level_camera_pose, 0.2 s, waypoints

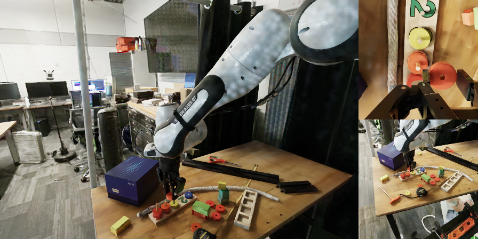R -45 451 601, 0 100 1, 69 1 -73, 35. Camera 551, -1 26 97, 100 3 0
R489613400500600501569501427035

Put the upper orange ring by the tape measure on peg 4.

R483619405500600500562500422020
